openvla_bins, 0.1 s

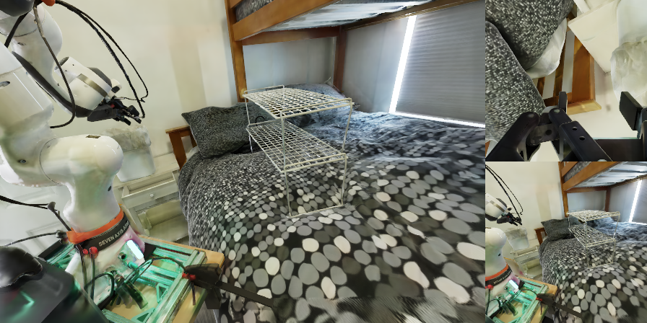R -537 -195 976, 25 42 87, -97 10 23, 58. Camera 484, -14 -89 -44

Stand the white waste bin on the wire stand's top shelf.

116 129 135 129 125 129 216
